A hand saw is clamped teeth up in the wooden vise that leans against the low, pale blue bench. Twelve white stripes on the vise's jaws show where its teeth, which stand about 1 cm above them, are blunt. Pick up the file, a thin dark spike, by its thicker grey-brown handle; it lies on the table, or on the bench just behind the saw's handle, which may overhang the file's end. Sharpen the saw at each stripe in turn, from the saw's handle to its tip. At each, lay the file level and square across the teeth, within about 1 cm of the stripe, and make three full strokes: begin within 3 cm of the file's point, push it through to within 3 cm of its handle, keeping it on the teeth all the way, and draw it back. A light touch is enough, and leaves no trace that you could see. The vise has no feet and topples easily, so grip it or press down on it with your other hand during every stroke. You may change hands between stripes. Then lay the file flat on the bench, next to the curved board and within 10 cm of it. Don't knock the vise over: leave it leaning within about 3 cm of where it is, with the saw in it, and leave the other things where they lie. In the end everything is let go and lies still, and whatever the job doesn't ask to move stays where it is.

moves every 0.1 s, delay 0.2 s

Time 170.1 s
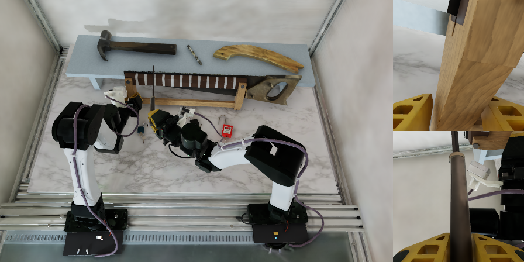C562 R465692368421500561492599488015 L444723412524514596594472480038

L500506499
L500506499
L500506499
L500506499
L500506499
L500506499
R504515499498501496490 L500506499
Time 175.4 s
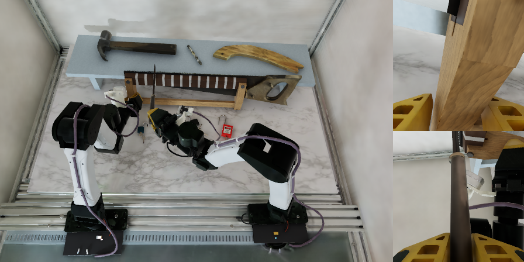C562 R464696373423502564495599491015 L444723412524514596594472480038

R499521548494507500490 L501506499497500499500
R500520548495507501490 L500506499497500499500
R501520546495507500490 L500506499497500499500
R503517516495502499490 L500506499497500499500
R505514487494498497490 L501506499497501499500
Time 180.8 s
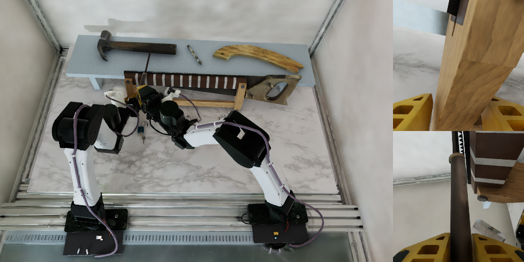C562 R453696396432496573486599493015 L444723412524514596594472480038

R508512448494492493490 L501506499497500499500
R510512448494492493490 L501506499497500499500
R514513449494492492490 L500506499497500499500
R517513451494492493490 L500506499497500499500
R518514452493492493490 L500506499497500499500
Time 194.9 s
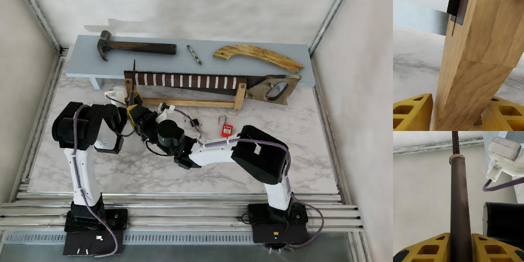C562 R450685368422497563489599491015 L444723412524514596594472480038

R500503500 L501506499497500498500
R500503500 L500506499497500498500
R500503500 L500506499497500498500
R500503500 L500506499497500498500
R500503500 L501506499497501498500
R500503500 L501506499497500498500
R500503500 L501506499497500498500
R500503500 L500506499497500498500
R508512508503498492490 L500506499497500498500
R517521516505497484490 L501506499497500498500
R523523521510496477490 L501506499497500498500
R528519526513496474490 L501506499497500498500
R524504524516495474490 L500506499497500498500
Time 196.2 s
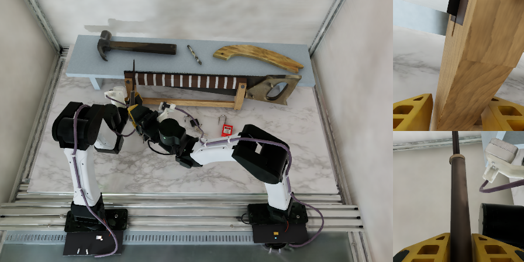C562 R451688370421500561495600493015 L444723412524514596594472480038

R520495521518493475490 L500506499497500498500
R517493520518493476490 L500506499497500498500
R516492521519493476490 L501506499497500498500
R516492522519493476490 L501506499497501498500
R517491521519493477490 L501506499497500498500
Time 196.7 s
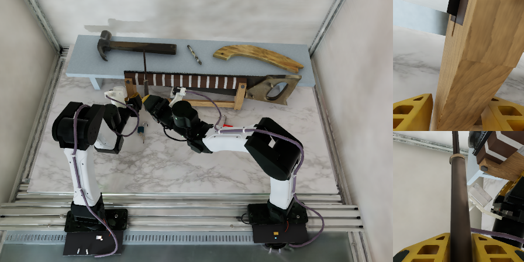C562 R461691381421512560523597510015 L444723412524514596594472480038

R518490522518493477490 L501506499497500498500
R519490522518492477490 L500506499497500498500
R520489523518491477490 L500506499497500498500
R521489523518490477490 L501506499497500498500
R521494524517488477490 L501506499497500498500
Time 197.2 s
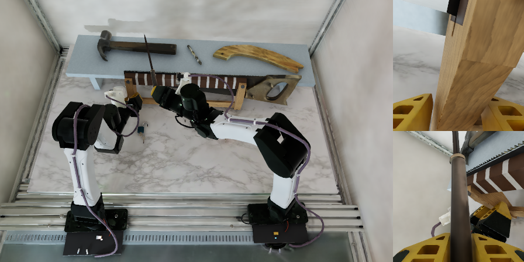C562 R469691392422523558546584529015 L444723412524514596594472480038

R521500525515487477490 L501506499497500498500
R521502525514486477490 L500506499497500498500
R520506525514486476490 L500506499497500498500
R520509525513485476490 L500506499497500498500
R520513525512485475490 L501506499497500498500
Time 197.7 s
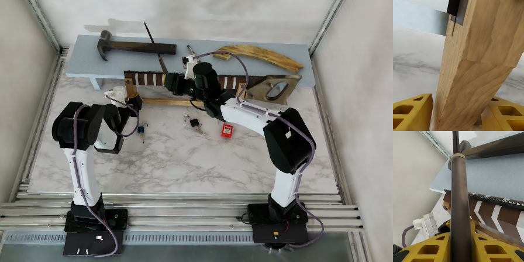C562 R479687404422531555560563549015 L444723412524514596594472480038

R521520526511484475490 L501506499497500498500
R522524526510484476490 L501506499497500498500
R524526526511483477490 L500506499497500498500
R524527527511482478490 L500506499497500498500
R525528528511481480490 L500506499497500498500
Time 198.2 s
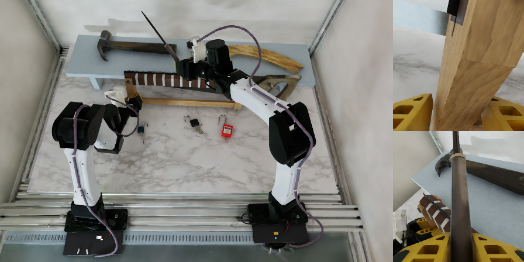C562 R489684416424539551564536568015 L444723412524514596594472480038

R526529528511480482490 L501506499497500498500
R527531527511479483490 L501506499497500498500
R527533526511479484490 L501506499497500498500
R517529515507483488490 L500506499497500498500
R519530511505484489490 L500506499497500498500
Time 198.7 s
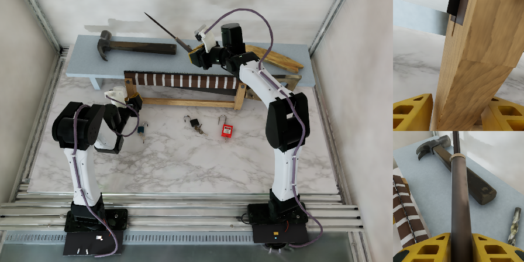C562 R501686431424546546555508583015 L444723412524514596594472480038

R522530510505483489490 L500506499497500498500
R519526509504486491490 L501506499497500498500
R528530508503487491490 L501506499497501498500
R534534505501488491490 L501506499497500498500
R528531504500488492490 L501506499497500498500
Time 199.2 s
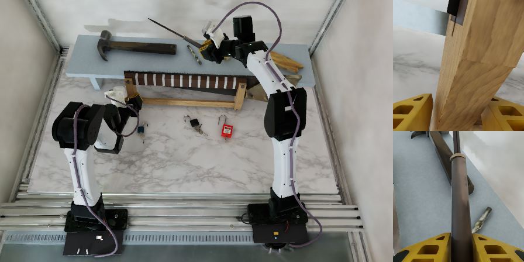C562 R510689439424549542542489590015 L444723412524514596594472480038

R533533501500489492490 L500506499497500498500
R535534498499490493490 L500506499497500498500
R534533495498490494490 L501506499497500498500
R538533495498491494490 L501506499497500498500
R539533494498491494490 L501506499497500498500
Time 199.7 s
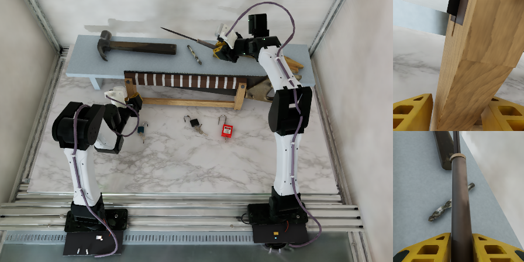C562 R524693443426553540533476592015 L444723412524514596594472480038

R537533492497491494490 L500506499497500498500
R538533491497491495490 L500506499497500498500
R539534490496492495490 L500506499497500498500
R532532489495492496490 L501506499497500498500
R533533490495493496490 L501506499497501498500
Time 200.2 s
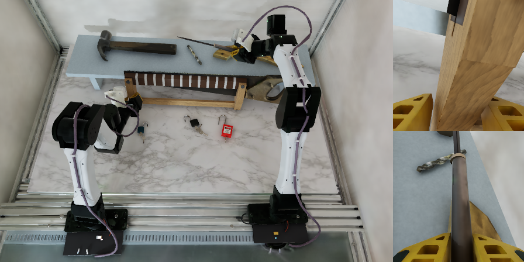C562 R541697444429558541525467591015 L444723412524514596594472480038

R531532489495493496490 L501506499497500498500
R524531488494494497490 L501506499497500498500
R523530489493495498490 L500506499497500498500
R520529489493496498490 L500506499497500498500
R518529490493496498490 L500506499497500498500
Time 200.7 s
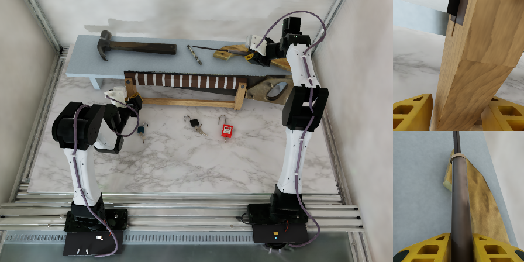C562 R555701445433562541518460590015 L444723412524514596594472480038

R517529489492497499490 L501506499497500498500
R511528490491498500490 L501506499497500498500
R510518491494497499490 L501506499497500498500
R511509493497496498490 L500506499497500498500
R509509493497496499490 L500506499497500498500
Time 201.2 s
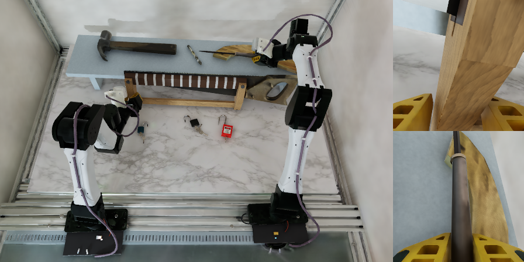C562 R561703445435563541514456589015 L444723412524514596594472480038

R507515492494498500490 L500506499497500498500
R504524490490499501490 L501506499497500498500
R501525490489499502490 L501506499497501498500
R501524490489499502490 L501506499497500498500
R501524491489500502490 L501506499497500498500
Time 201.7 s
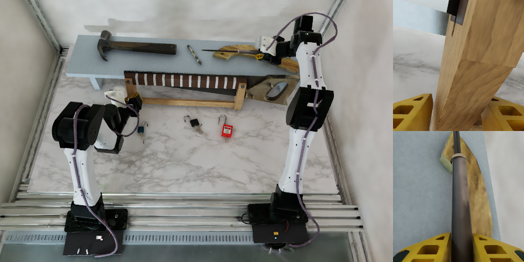C562 R564699445436563544509450586015 L444723412524514596594472480038

R501522491490500502490 L501506499497500498500
R501515492493500502490 L500506499497500498500
R500506495496500502490 L500506499497500498500
R500502497 L500506499497500498500
R498502498 L501506499497500498500
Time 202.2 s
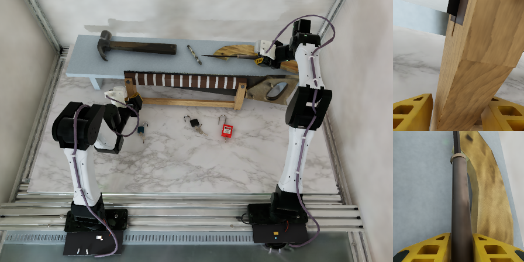C562 R564705444435565539510457590015 L444723412524514596594472480038

R498501499 L501506499497501498500
R498501499 L501506499497500498500
R498501499 L501506499497500498500
R498501499 L500506499497500498500
L500506499497500498500
R499498501 L501506499497500498500
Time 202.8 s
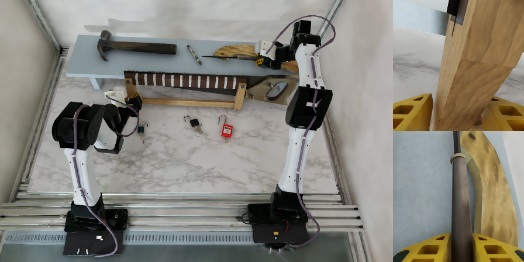C562 R564705443435566537510458590015 L444723412524514596594472480038

R499498501 L501506499497501498500
L501506499497500498500
L501506499497500498500
L500506499497500498500
R502503498499500498490 L500506499497500498500
R504507496498500497490 L501506499497500498500
R505509495498500496490 L501506499497500498500
R506511495497500496490 L501506499497500498500
R508510495498500495490 L500506499497500498500
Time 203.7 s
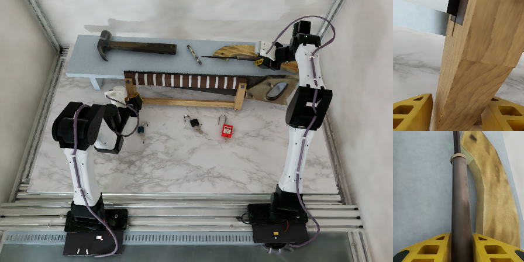C562 R564706442434565537510459591015 L444723412524514596594472480038

R509508496498500494490 L500506499497500498500
R511507497499500494490 L500506499497500498500
R512506499500500494490 L501506499497500498500
R510505500501500494490 L501506499497500498500
R509505501501500495490 L501506499497500498500
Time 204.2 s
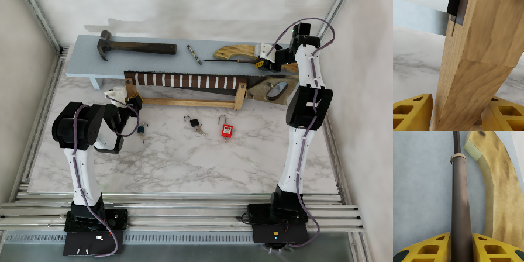C562 R564708441434566535508460591015 L444723412524514596594472480038

R507505501500501495490 L500506499497500498500
R507505501500501495490 L500506499497500498500
R507505501499501495490 L500506499497500498500
R507505501499501495490 L501506499497500498500
R506504501499501496490 L501506499497501498500
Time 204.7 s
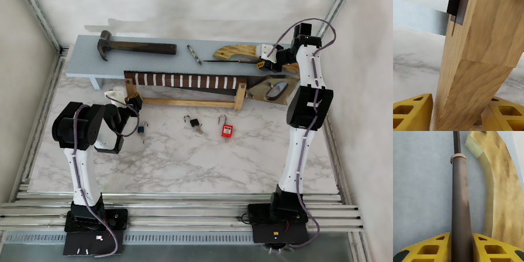C562 R565708441434567535507459591015 L444723412524514596594472480038

R504501500 L501506499497501498500
R503500500 L501506499497500498500
R502500500 L500506499497500498500
L500506499497500498500
L501506499497500498500
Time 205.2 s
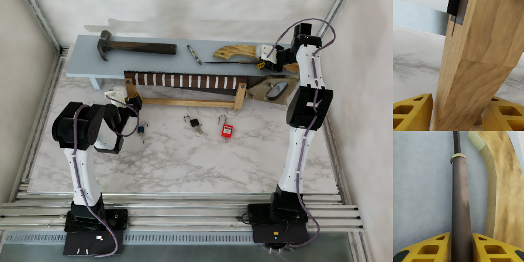C562 R567709441437569535506459591015 L444723412524514596594472480038

L501506499497500498500
L501506499497500498500
L500506499497500498500
R499500500500500501514 L500506499497500498517
R499500500500500501512 L500506499497500498517
R499500500500500501510 L501504499498500498511
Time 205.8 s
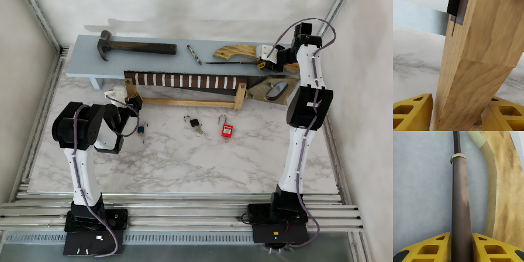C562 R567709441438570535506459591016 L444723412524515596594472481041

R499503499 L501498499
R499503499 L500494500
R499503499 L500493500503500500500
R489491499502499503500 L500493500503501500500
R479479499503499505500 L500493500503501500500
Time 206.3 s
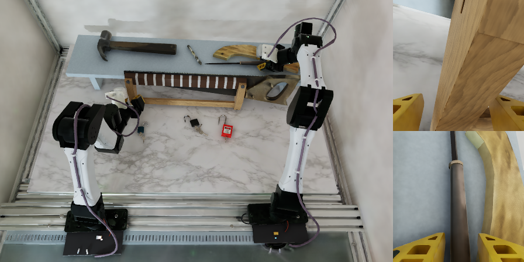C562 R567708441438569536506459591026 L444726412524519595594470482054

R471468499505499507500 L500493500503500500500
R461462499504500508500 L500494500503500500500
R450457498504500510500 L500495500
R445451498504501511500 L496493488
R447445499505503512500 L492491476500499500500
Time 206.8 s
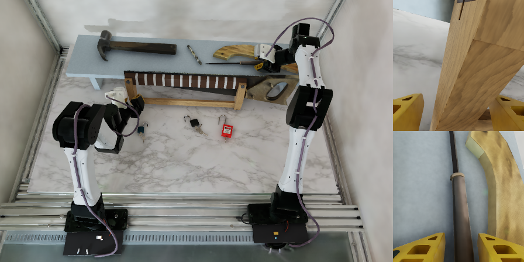C562 R562708440434567534509462592026 L444725412524518595594470482054

R461446501506503510500 L492491474
R465445502506503510500 L492481477
R468446501506503509500 L494475483504499500500
R469448500506503509500 L494479483503499500500
R469447498507502508500 L495483485
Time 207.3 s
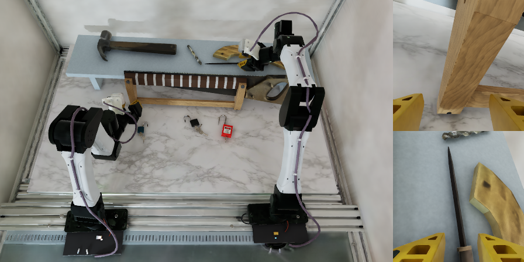C562 R546704439429563532515470594026 L442725404523520595594470484054

R476450498509501507500 L495487490
R480455499508502507500 L495488489
R482460500506502506500 L496488489
R481462501506502506500 L497487488
R480462500506502506500 L497486490
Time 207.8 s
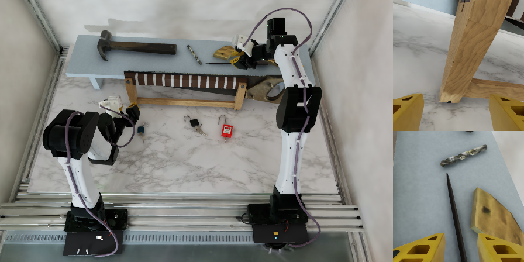C562 R539700438428561532520474594026 L441723399523520595594469484054

R481462501507502506500 L497487491502500500500
R483463500506502505500 L497487491
R484461501507502505500 L498488490
R486460501508502504500 L498491491
R489460501509501503500 L499493494
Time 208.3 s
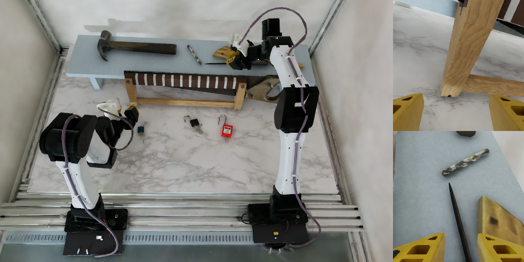C562 R535700438426560531524481595026 L440721396522520595594469484054

R491461501510500503500 L499492496
R493461501511500502500 L499492497
R493461501511500502500 L499492497
R493461501511500502500 L499492497
R494464500511500502500 L499494498
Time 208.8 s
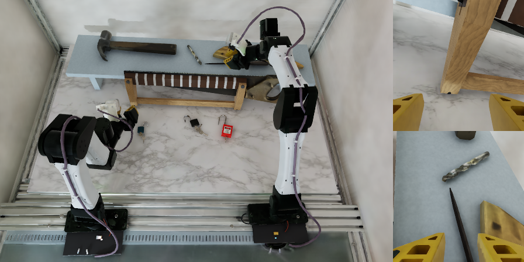C562 R533700438426560531526483595026 L440721395522520595594469484054

R496473500508500501500 L499499498
R498488501504500501500 L500503498
R500501502 L501504499
R500507502 L501503500
R500507501 L501503500
